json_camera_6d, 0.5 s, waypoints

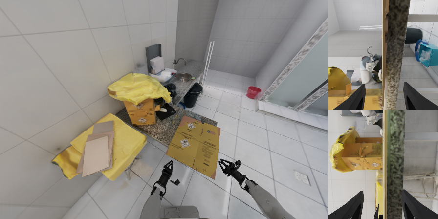R 438 402 757, -64 -53 56, 0 72 69, 49. L 55 412 749, 49 -60 63, 1 73 68, 48. Base. Camera 823, 0 -72 -70
{"right": {"position": [0.438, 0.402, 0.757], "rotation": [0.770, -0.445, 0.457, 0.004, 0.719, 0.695], "gripper": 0.049}, "left": {"position": [0.055, 0.412, 0.749], "rotation": [0.872, 0.329, -0.362, 0.008, 0.731, 0.682], "gripper": 0.048}, "base": [0.000, 0.000, 0.000]}

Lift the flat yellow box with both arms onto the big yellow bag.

{"right": {"position": [0.436, 0.405, 0.757], "rotation": [0.769, -0.443, 0.461, 0.001, 0.722, 0.692], "gripper": 0.050}, "left": {"position": [0.063, 0.412, 0.751], "rotation": [0.868, 0.335, -0.366, 0.008, 0.728, 0.686], "gripper": 0.050}, "base": [0.000, 0.000, 0.000]}
